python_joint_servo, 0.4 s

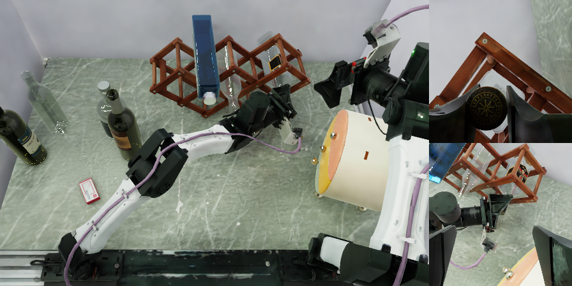R joints -16 69 89 -46 -41 -18, 324 -294 387, 84 44 -32, 46 -89 -1, 87. L joints -53 149 118 24 2 95, 474 -249 153, 58 -80 -13, -2 15 -99, 28. Camera -180 -4 949, 51 -3 -86, -1 -100 3
right.servo_j([-0.285, 1.207, 1.549, -0.805, -0.717, -0.311])
right.gripper.move(0.087)
left.servo_j([-0.925, 2.602, 2.054, 0.410, 0.036, 1.655])
left.gripper.move(0.028)

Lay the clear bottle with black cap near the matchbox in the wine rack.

left.servo_j([-0.930, 2.623, 2.038, 0.424, 0.036, 1.643])
left.gripper.move(0.000)
